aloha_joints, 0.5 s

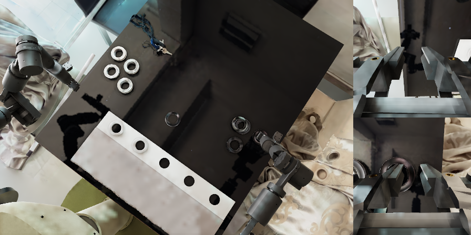R joints -31 77 75 -35 21 72 -5, 699 -381 22, 35 2 -94, 4 -100 0, 28. L joints -125 -80 110 -111 -35 138 -39, 403 403 113, -4 -4 -100, 0 -100 4, 29. Camera 365 -145 1202, 16 11 -98, 58 -82 0
[-2.182, -1.397, 1.928, -1.932, -0.607, 2.410, -0.681, 0.37, -0.539, 1.350, 1.315, -0.606, 0.365, 1.252, -0.091, 0.36]

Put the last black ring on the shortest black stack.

[-2.182, -1.397, 1.928, -1.932, -0.607, 2.410, -0.681, 0.39, -0.529, 1.345, 1.314, -0.647, 0.365, 1.300, -0.078, 0.40]
